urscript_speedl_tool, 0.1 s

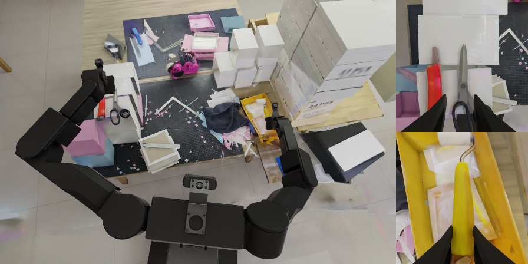R 422 1168 666, -4 84 55, 100 -2 10, 22. L -377 855 634, -5 94 34, 99 -1 15, 34. Camera 1266, 1 89 46, 100 -2 0

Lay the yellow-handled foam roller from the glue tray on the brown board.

speedl(in_tool([0.030, -0.002, -0.049, 0.00, 0.00, 0.00]), a=5) # right
rq_move(221) # right
speedl(in_tool([0.000, 0.000, 0.000, 0.00, 0.00, 0.00]), a=5) # left
rq_move(166) # left
